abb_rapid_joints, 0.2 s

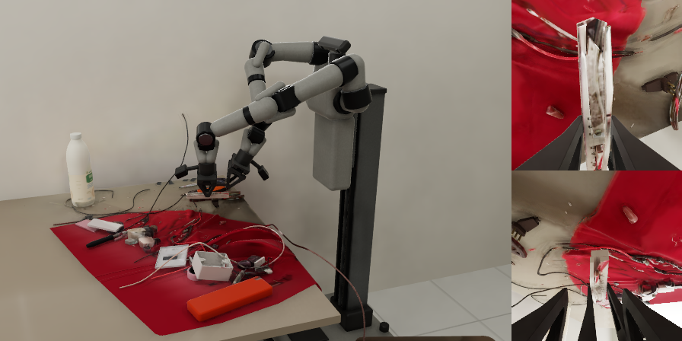R joints -99 5 -110 -98 -13 25 -53, 409 35 141, 45 -20 -87, 31 95 -6, 45. L joints -73 0 -86 -36 117 63 6, 484 15 107, -6 -24 -97, -28 -93 24, 22. Camera 919 1698 820, -32 -88 -34, -94 34 0
T_ROB_R: MoveAbsJ [-99.4,4.9,-110.4,-98.3,-13.4,24.9,-52.8], vmax, fine, tool0;
T_ROB_R: g_MoveTo 45.4;
T_ROB_L: MoveAbsJ [-73.5,0.5,-85.8,-36.4,117.0,62.5,5.9], vmax, fine, tool0;
T_ROB_L: g_MoveTo 22.1;

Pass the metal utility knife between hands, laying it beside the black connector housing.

T_ROB_R: MoveAbsJ [-98.3,3.9,-110.8,-96.8,-13.9,24.9,-52.5], vmax, fine, tool0;
T_ROB_R: g_MoveTo 45.3;
T_ROB_L: MoveAbsJ [-73.5,0.5,-85.9,-36.4,117.0,62.4,5.9], vmax, fine, tool0;
T_ROB_L: g_MoveTo 0.0;
